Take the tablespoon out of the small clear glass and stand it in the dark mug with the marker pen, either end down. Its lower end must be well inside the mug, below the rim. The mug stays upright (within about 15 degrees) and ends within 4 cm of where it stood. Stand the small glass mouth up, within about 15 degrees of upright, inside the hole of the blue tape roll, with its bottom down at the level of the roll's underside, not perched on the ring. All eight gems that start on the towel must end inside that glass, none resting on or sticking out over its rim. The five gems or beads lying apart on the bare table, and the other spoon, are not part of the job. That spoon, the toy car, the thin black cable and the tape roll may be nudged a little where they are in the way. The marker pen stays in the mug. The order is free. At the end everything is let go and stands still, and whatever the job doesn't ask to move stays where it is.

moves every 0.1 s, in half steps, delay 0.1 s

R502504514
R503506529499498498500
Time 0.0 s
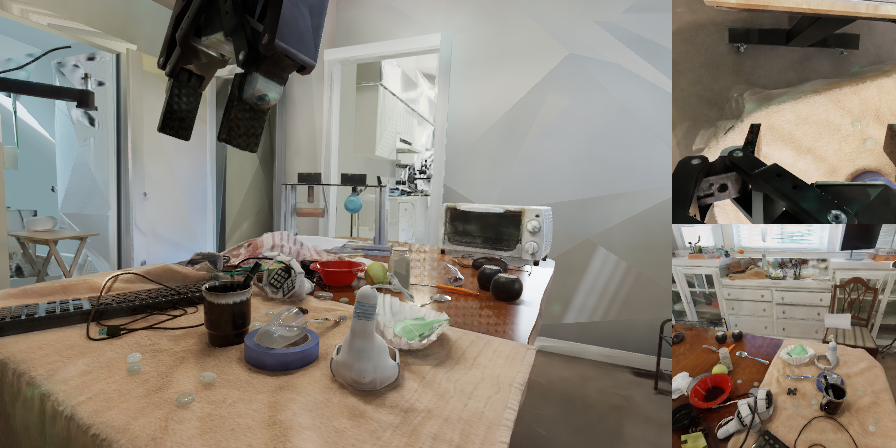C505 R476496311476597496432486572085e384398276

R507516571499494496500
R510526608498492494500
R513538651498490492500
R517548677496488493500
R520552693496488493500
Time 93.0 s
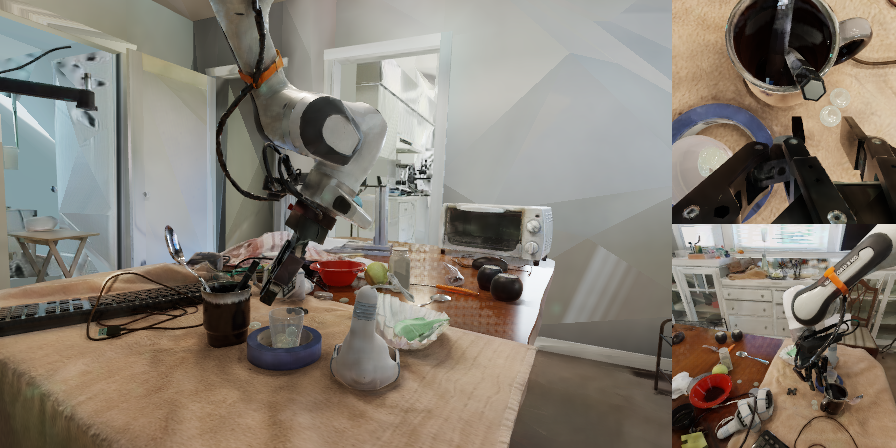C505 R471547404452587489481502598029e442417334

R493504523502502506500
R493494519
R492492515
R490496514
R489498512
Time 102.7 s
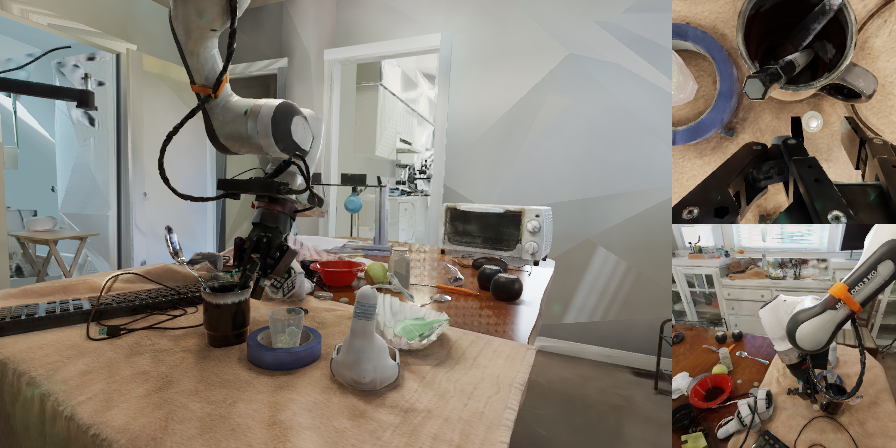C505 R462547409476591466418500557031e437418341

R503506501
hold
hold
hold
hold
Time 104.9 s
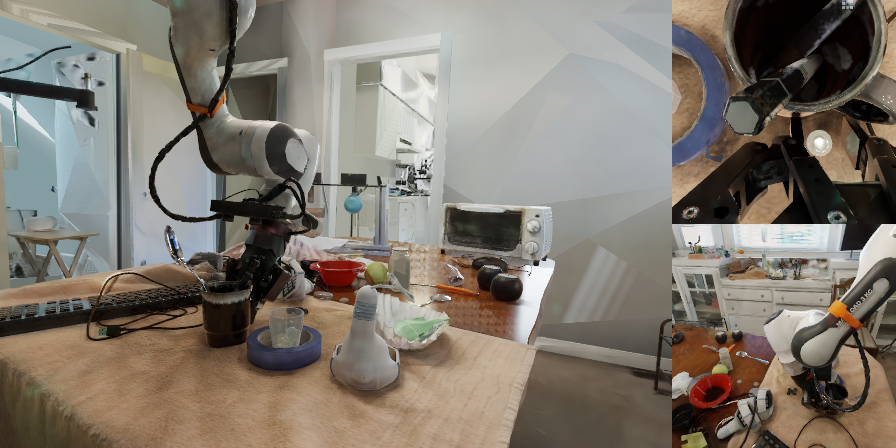C505 R460557405475590464417499556031e438421343

R499520504
R499516504
R500514506
R502514506
R502514506
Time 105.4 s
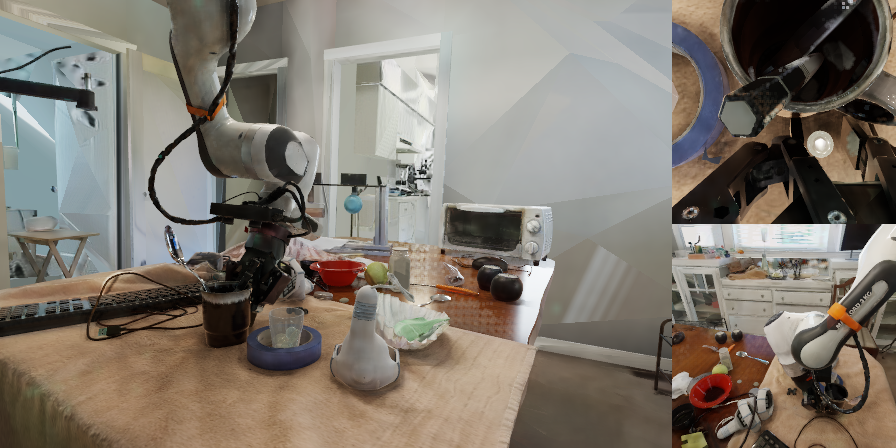C505 R460558405475590464417499555031e438421344

R501512502503500497470
R500510500501500497470
R498504501501502497472
R494506502500502500481
R492506502500502500482
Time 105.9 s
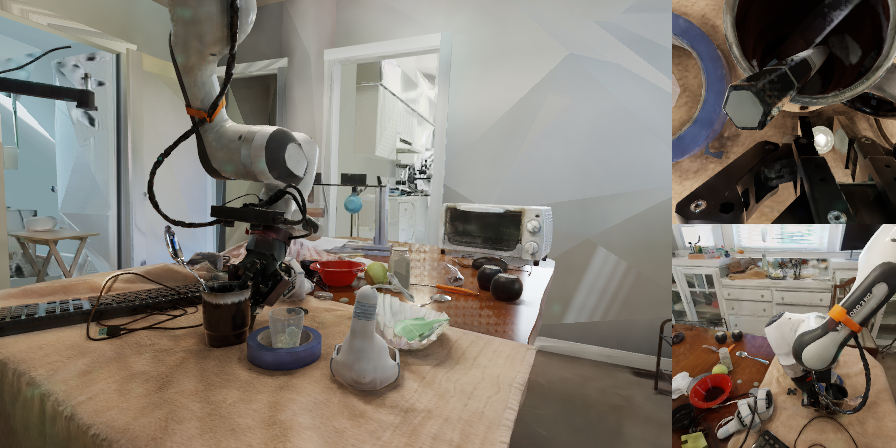C505 R461559406477591465417500555018e438422344

R494506502500502500482
R495494506500502500482
R499480509
R509452516
R521422521502500499490
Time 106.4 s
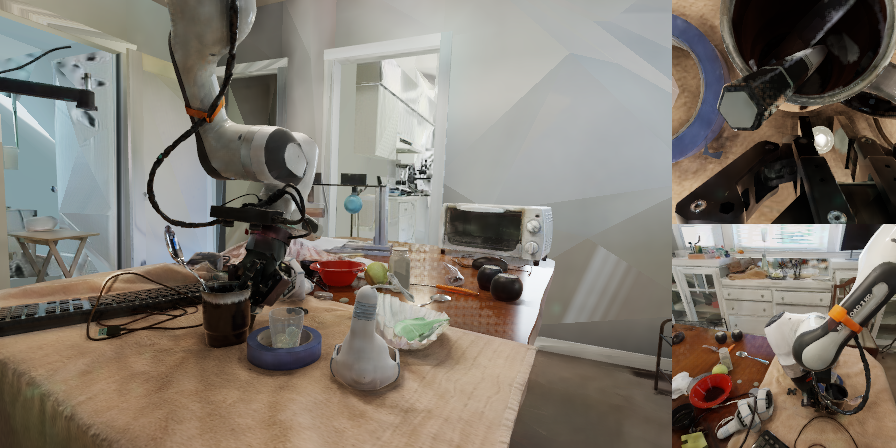C505 R461558406477591465417500555018e438421343

R549400510506502498490
R571386493509502495490
R594384458513500494490
R606388430517498493490
R587410396518498490490
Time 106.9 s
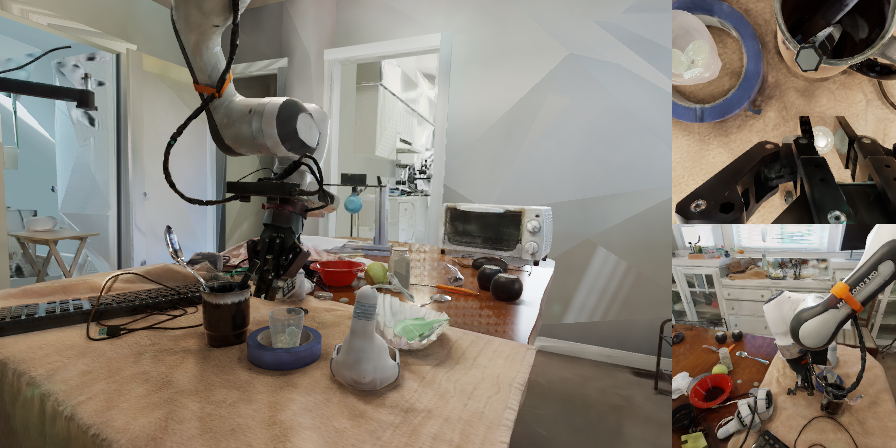C505 R474544407482594472418501557018e436415337

R562432376520496490490
R524458369518496490490
R496476371516496491490
R480498395513496494490
R475514420511496496490
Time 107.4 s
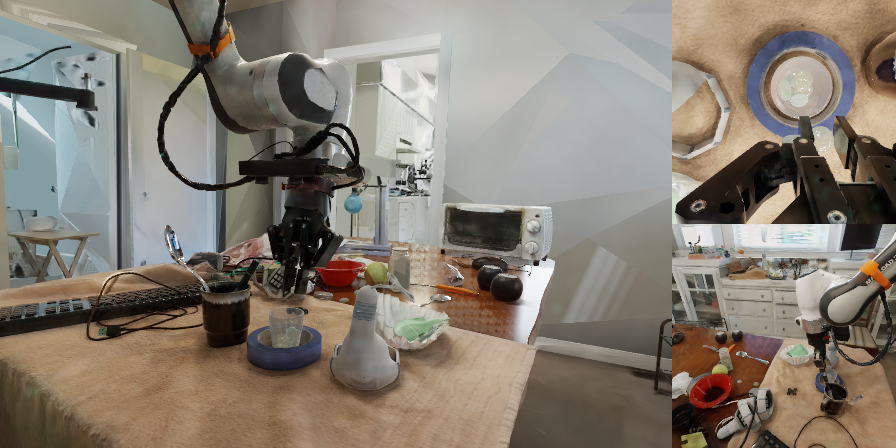C505 R484539389489598481418502557018e431406325

R481518451508496500490
R489518472506498500490
R496504487
R502492493
R505486496
